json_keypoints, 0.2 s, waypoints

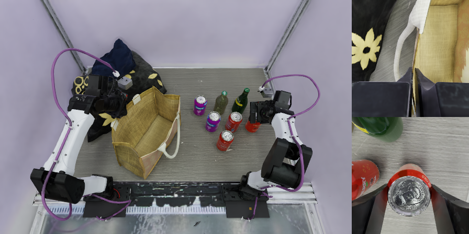R 333 -398 99, 61 5 -79, 8 -100 -1, 66. L 289 216 234, 51 -38 -77, -53 -84 6, 4. Camera -175 -2 971, 51 0 -86, 0 -100 0
{"right": {"points": [259.5, -404.3, 193.8, 329.7, -355.0, 99.6, 336.3, -440.4, 98.8]}, "left": {"points": [227.9, 260.8, 327.3, 282.6, 205.6, 235.1, 295.3, 225.8, 233.6]}}

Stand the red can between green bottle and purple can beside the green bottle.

{"right": {"points": [260.2, -404.5, 195.8, 333.2, -375.8, 102.3, 336.6, -420.0, 101.9]}, "left": {"points": [227.0, 260.9, 327.5, 281.8, 206.6, 235.0, 292.4, 223.4, 233.6]}}
